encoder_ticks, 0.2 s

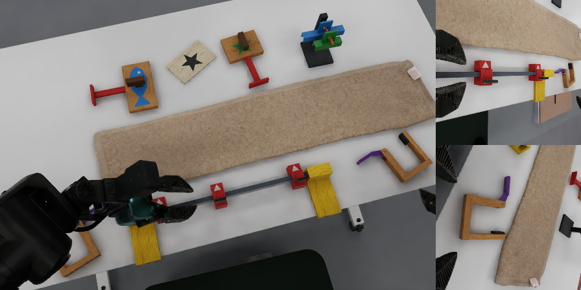R joints 0 -101 70 -108 -68 -27 -5, 292 -442 40, 63 24 -73, 40 -92 4, 95. L joints -39 58 -67 -112 27 23 -40, 349 66 61, 0 -71 -70, -100 -2 1, 29. Camera 170 50 856, 33 -8 -94, -23 -97 0
2043,903,2843,816,1273,1742,1995,95,1601,2710,1288,771,2360,2305,1598,29

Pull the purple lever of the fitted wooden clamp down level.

2053,923,2875,847,1242,1674,2012,95,1601,2710,1288,771,2360,2304,1598,30
